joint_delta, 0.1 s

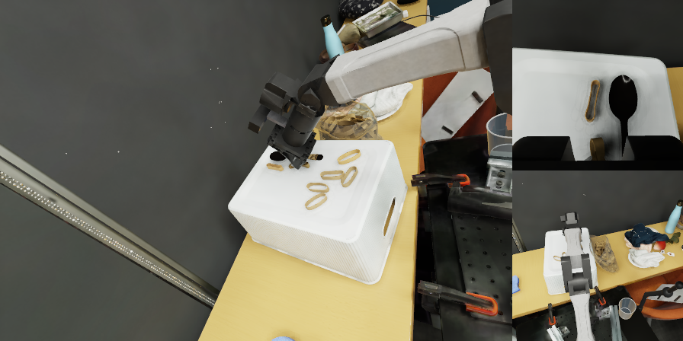R joints 0 131 123 -37 -2 -4, 583 9 170, 69 5 -72, 9 -100 2, 11. Camera 218 352 582, 69 -43 -58, -72 -51 -48

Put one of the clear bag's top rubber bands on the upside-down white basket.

R500497501494482499489
